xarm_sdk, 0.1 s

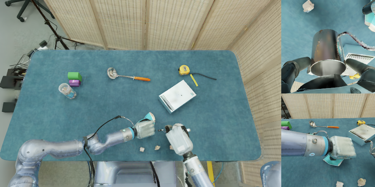R 306 -203 138, 38 -26 -89, 65 76 5, 61, tips -7 89 121, -25 143 138, -26 77 91, -40 74 78, -56 68 70. L 338 -55 13, 13 6 -99, 13 -99 -4, 28, tips -5 94 114, 15 126 141, 25 76 97, 36 77 77, 51 74 68. Camera 221 -25 869, 36 -1 -93, 1 -100 1
right.set_servo_cartesian([306.4, -203.5, 138.5, 176.5, 26.9, 138.1])
right.set_gripper_position(550)
right.move_thumb(-6.8, 88.6, 121.0)
right.move_index(-24.5, 143.0, 137.7)
right.move_middle(-25.7, 76.7, 90.6)
right.move_ring(-40.2, 73.6, 77.6)
right.move_little(-55.7, 67.9, 70.2)
left.set_servo_cartesian([338.3, -54.8, 13.3, -177.4, -7.7, 7.3])
left.set_gripper_position(248)
left.move_thumb(-4.6, 94.4, 114.3)
left.move_index(15.1, 126.5, 141.3)
left.move_middle(24.9, 75.8, 97.5)
left.move_ring(35.6, 77.1, 77.1)
left.move_little(50.8, 74.0, 67.5)

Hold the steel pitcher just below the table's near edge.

right.set_servo_cartesian([271.6, -204.1, 133.6, 176.5, 26.9, 141.1])
right.set_gripper_position(139)
right.move_thumb(-6.9, 88.6, 121.1)
right.move_index(-24.5, 142.9, 137.7)
left.set_servo_cartesian([327.8, -85.1, 10.3, -177.1, -2.0, 14.0])
left.set_gripper_position(231)
left.move_thumb(-4.5, 94.3, 114.4)
left.move_index(15.1, 126.6, 141.4)
